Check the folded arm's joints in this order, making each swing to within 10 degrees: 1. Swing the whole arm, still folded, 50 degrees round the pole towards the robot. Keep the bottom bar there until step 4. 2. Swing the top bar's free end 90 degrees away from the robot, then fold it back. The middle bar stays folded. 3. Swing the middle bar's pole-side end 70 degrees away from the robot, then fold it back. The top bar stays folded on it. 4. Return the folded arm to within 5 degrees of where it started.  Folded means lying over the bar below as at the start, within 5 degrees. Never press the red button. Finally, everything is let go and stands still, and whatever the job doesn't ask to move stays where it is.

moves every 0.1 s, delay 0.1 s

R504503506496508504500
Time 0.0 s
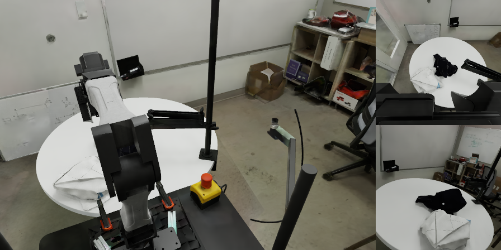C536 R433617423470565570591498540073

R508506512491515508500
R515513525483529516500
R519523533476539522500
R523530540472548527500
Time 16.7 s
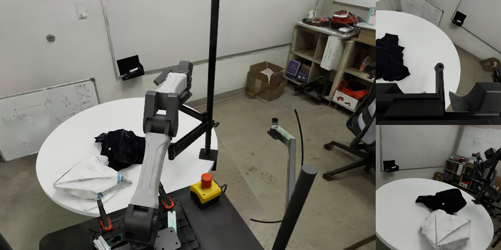C536 R490654499470570564566467568059

R478517477490495505500
R471520472487494506500
R471518465485491502500
R469517459483487500500
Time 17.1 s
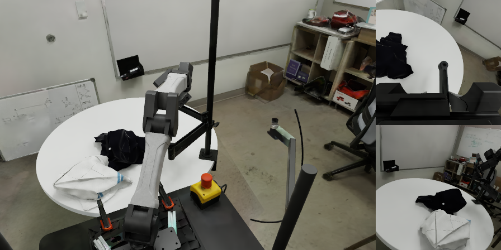C536 R490656496468572561564469570056

R467516445479481493500
R469515437477476487500
R474512430473474481500
R480509426471472476500
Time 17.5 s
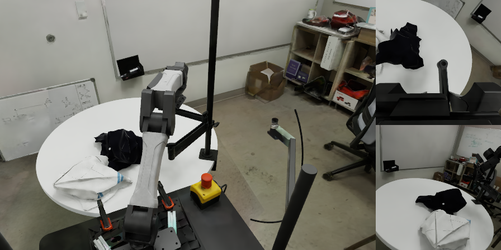C536 R485656486467583545546472584056

R488505425471471474500
R494501425471470473500
R501497425472468472500
R505492425472467472500
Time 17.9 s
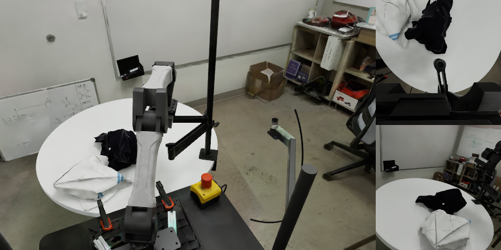C536 R485656469485597517512485598056

R511488426472466471500
R516483428473465470500
R521482432475468471500
R528481437478472471500
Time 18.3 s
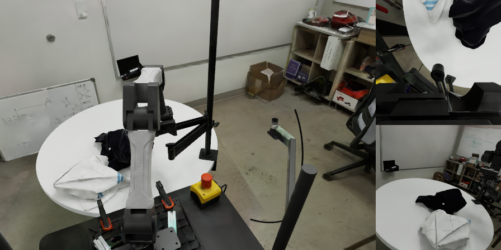C536 R488654454513599495476508597056

R536481444481483475500
R541480449484491478500
R540479455486499482500
R539478457488503484500
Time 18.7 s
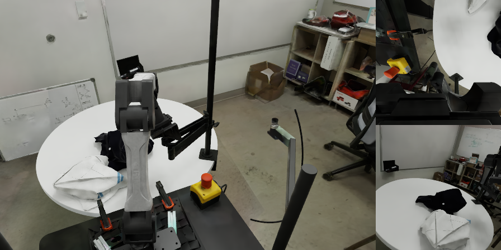C536 R492653443533593487460527587056

R535479462490505486500
R536479461490506486500
R535478461491507486500
R535478462491508486500
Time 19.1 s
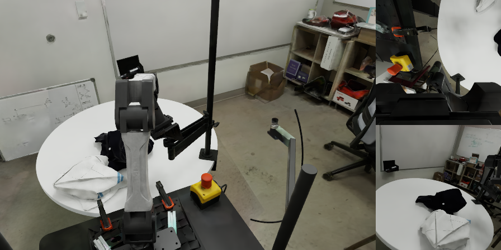C536 R493652442535592486457530586056

R530482470495507489500
R525486476498506491500
R515489489505504496500
R506492502512503500500
R506487503515502503500
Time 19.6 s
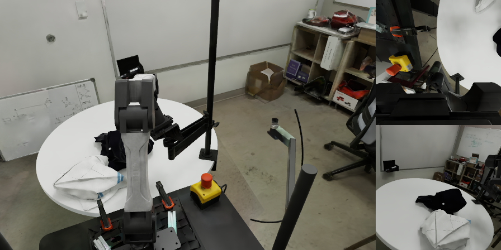C536 R493653443535593488457527586055

R505480502516502504500
R502471499518501506500
R500466498519500507500
R499473496514499506500
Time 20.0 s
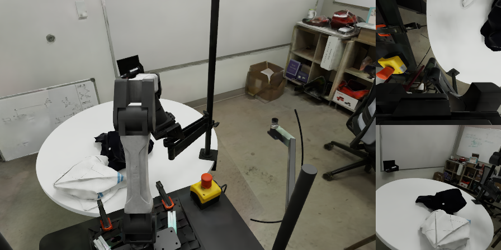C536 R495649445531595503460510591054

R498484495507498504500
R497494495503497502500
R498497496501497501500
R499495496502497500500
